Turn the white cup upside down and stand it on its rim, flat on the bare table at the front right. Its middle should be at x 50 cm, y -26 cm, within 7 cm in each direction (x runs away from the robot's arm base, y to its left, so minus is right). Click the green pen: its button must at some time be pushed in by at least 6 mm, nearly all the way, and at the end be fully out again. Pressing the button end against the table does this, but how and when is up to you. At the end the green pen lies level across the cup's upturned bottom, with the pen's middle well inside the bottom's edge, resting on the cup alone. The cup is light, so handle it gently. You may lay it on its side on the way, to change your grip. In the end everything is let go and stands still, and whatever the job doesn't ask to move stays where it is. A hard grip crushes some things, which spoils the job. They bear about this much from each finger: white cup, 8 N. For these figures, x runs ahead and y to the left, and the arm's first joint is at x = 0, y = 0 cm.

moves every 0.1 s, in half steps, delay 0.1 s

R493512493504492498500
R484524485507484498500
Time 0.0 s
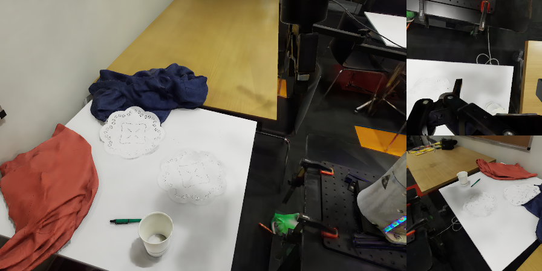C543 R550568358517596478483481403088e651485338

R470544473512470495500
R460560467519460493500
R453572460522452490500
R448576459524450492500
R459556474517462493500
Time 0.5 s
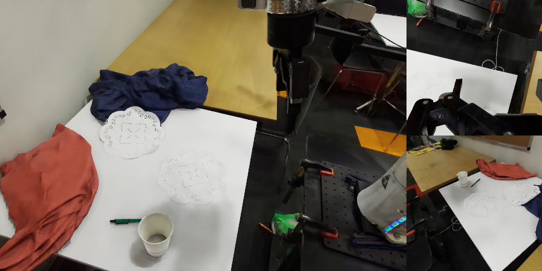C543 R545576351524597490501489401088e645484339

R458552475517462493500
R453550477517458493500
R460534485514468496500
R453542477515464495500
R448548472518460495500
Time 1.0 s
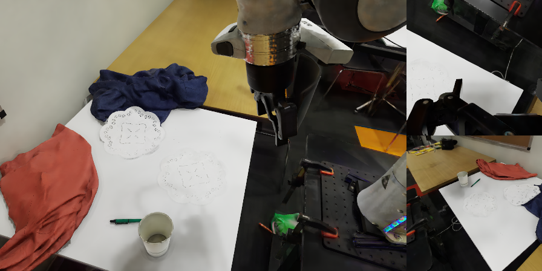C543 R540587345529596505523498403088e634483339

R456536480514466496500
R450546471515464495500
R447550469517460493500
R455538478515468495500
R450546471515464495500
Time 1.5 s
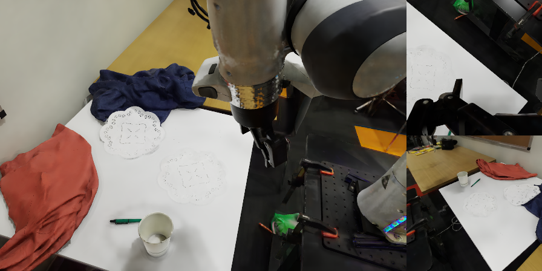C543 R534596340529593521544506410088e623483338

R443552468517460493500
R452538476512468495500
R449546467514464494500
R444552466517460493500
R451538474514468496500
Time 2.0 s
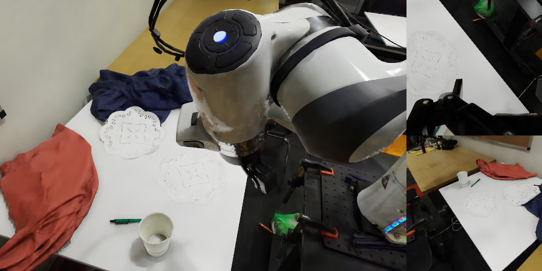C543 R528605334527590535562512423088e612486337

R449548467515464495500
R444552463517460493500
R452540473512470495500
R449548464514466494500
R443554462517462493500
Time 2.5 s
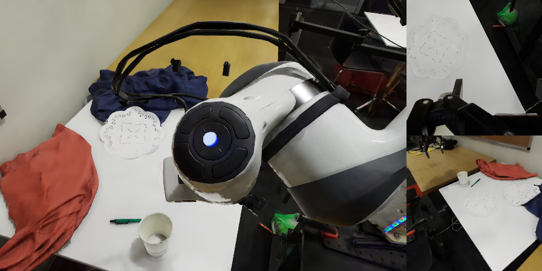C543 R522614329521585549578515440088e600490334

R450540471514470496500
R450548463515466495500
R444552460517462493500
R453538471514470496500
R451546464515466492500
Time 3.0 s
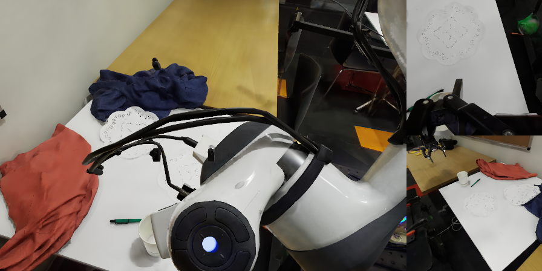C543 R515623323512579560590517460088e590496330

R446550462518462492500
R453536471515470495500
R452544467518466492500
R449548464521462492500
R456532474517470493500
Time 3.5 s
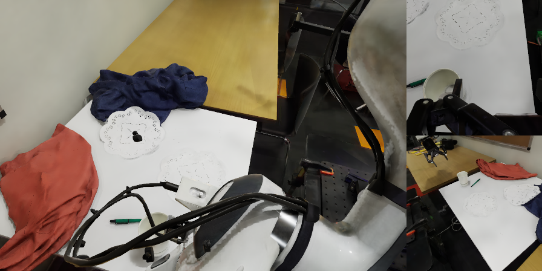C543 R508632317500574567597517481088e582504325

R453540468519466493500
R446544467522462493500
R453532477519470493500
R453542474522468493500
R448550474524462492500
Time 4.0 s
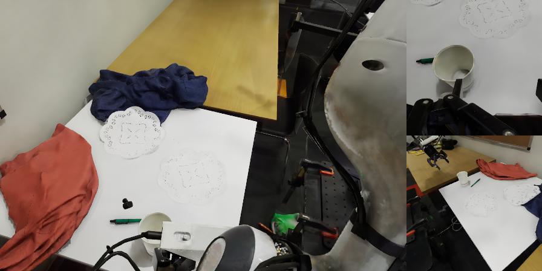C543 R502641310488568572599514504088e575512319

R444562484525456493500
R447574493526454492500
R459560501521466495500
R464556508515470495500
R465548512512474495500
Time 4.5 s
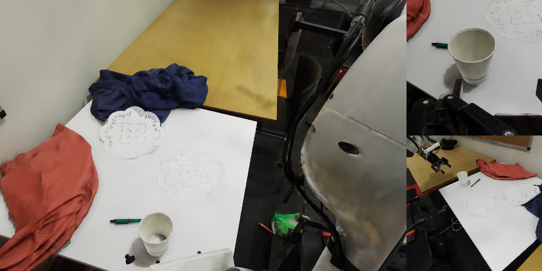C543 R496653309473559576595507529088e570522313

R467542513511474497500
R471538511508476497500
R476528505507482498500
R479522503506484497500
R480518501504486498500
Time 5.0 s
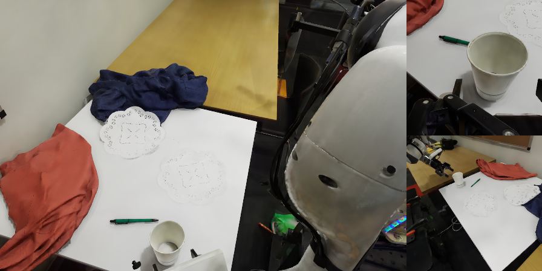C543 R493661312465555575591502541088e567527312

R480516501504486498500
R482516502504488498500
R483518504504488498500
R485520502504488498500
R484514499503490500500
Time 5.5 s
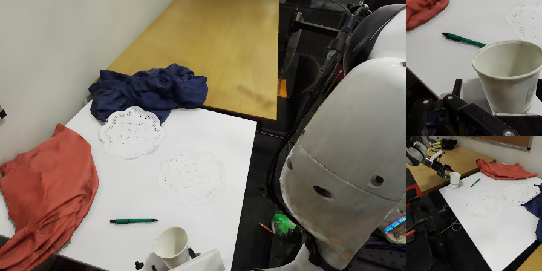C543 R492664313461554575589500546088e567529311

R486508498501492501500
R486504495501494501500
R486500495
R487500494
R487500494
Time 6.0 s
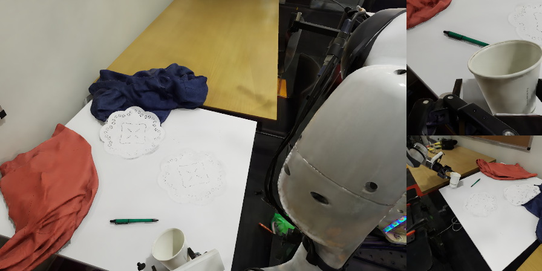C543 R492665314459553574587499548088e566530311

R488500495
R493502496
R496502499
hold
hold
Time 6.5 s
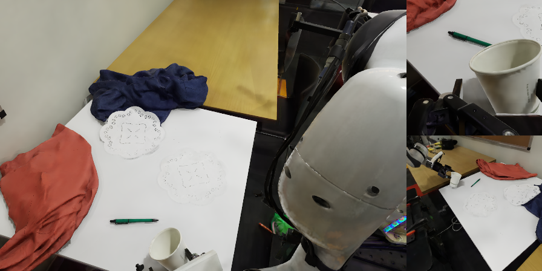C543 R490665313458553574587500550088e566531310

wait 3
R506500500
R510502495
R518506492
R525508490
R532510488
R536512490
R539512489
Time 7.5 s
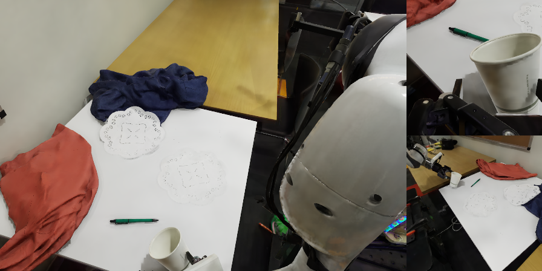C543 R492667311457553573586499551088e567532309

R542512492
R542514492
R544514493
R542514495497506503500
R542514495500506503500
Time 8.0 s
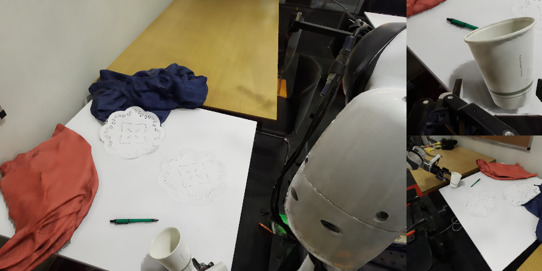C543 R496670309457553573585498552088e567533307

R544510493500506503500
R543506491500506503500
R549492485500506503500
R554478479500506503500
R547474486502508504500
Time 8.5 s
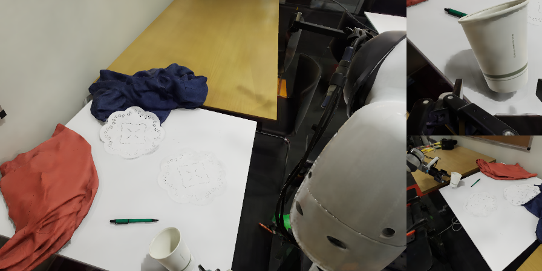C543 R500674306456554572585498553088e567534305

R552458485502508504500
R556446483502508504500
R557440484502508504500
R556436486502508504500
R545446498503508506500
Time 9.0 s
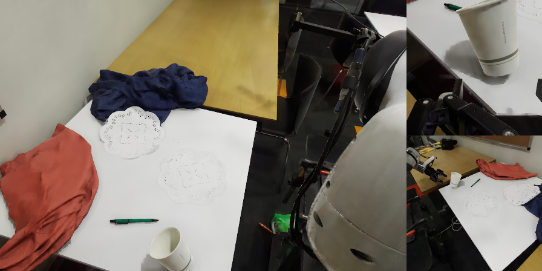C543 R505671300456555571585499553088e569532303

R537456507504508504500
R529466515504508504500
R528474517503508503500
R525474517503508503500
R525474517502508504500
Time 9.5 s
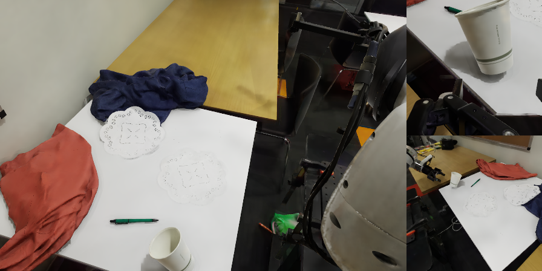C543 R508668298456554572585499553088e571530303

R521476513502506504500
R515482508
R509490502
R504496501
R500502500
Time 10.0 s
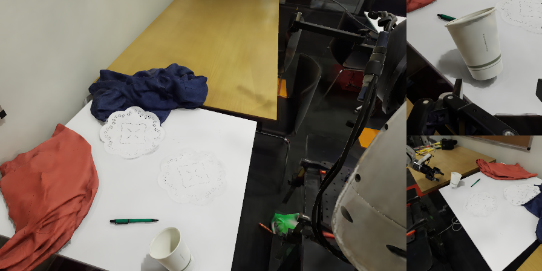C543 R511665300457553573586500550088e572527303

R497506500
R497506500
R497506500
R497506500
R496506499
R497506497
R497506497
R497506497
R492502500497498492500
R486500504492496485500
R478494510487494475500
R470488513481492467500
R464478516478490461500
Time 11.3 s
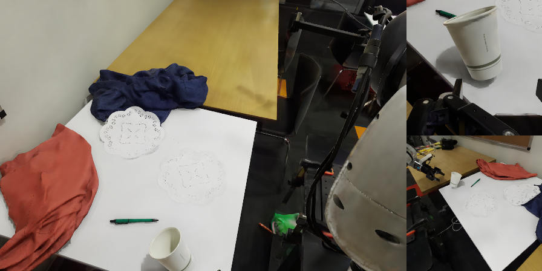C543 R510665301460557572586496551088e571526306

R464472519475488459500
R468468520474486457500
R478470518475486459500
R489474512480486468500
R493478507483488474500
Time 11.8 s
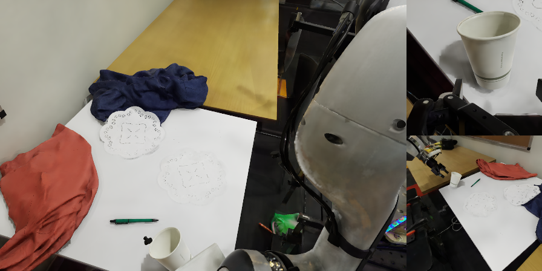C543 R502662305472574562581484556088e569520318

R497482503486488477500
R499484501488488478500
R496484502486488479500
R493484502488490481500
R489484503488490481500
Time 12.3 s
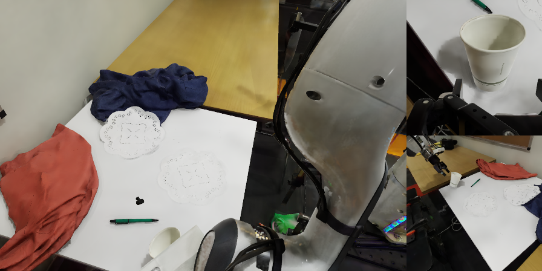C543 R500660307480581555577477560088e569517325

R489484501488492484500
R490488496489492488500
R493490493493494493500
R494492492494494497500
R495494490494494497500
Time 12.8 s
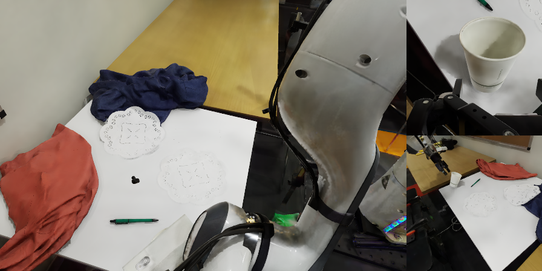C543 R499659309486584552574474562088e569516328

R495494490496494499500
R497492494
R499492499
R499496501
R502498504
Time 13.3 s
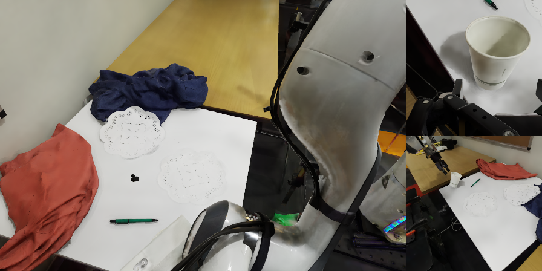C543 R498658307485585550572475565088e569516328

R504500504
R504502504
R504502504
R504500501
hold
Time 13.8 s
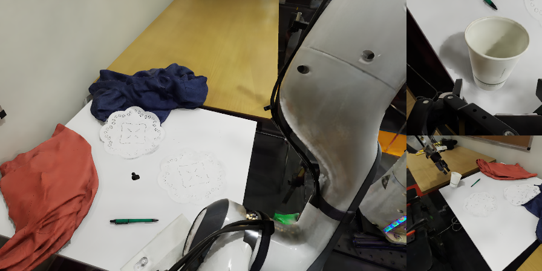C543 R498658308485585550572475565088e570516329

hold
hold
hold
hold
hold
hold
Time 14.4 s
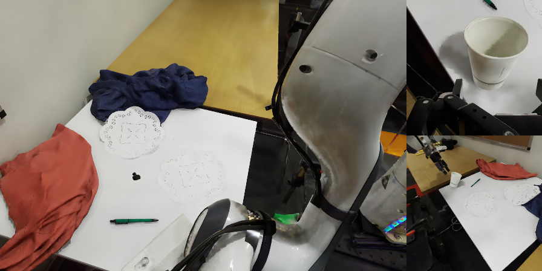C543 R499658308485585550572475565088e570515328

hold
R496512507
R495524514
R491542525
R489558530
R486568530
R483572528
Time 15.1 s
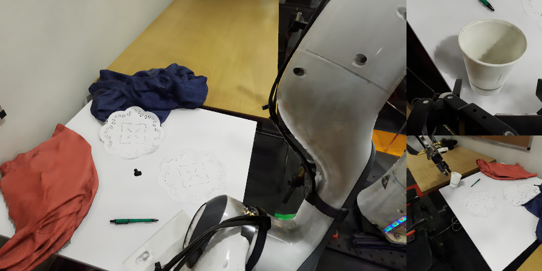C543 R499661312486585550572474564088e569516329

R484556515
R479552511
R475546507
R475540504
R476540505
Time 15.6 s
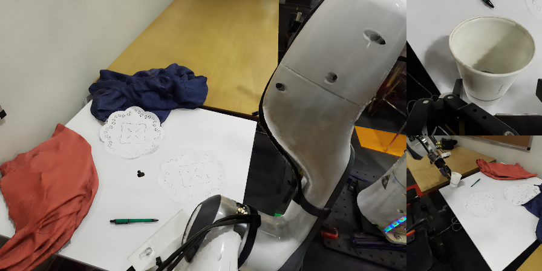C543 R499668316486585550572474564088e566520329

R476540505
R476540505
R478538504
R478538504
R478538504
